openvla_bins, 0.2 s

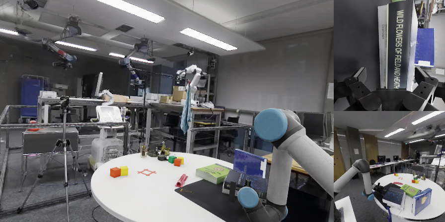R 422 439 1022, 35 33 88, 21 -94 27, 85. Camera 530, 7 -100 -6

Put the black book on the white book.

128 128 128 128 128 128 135
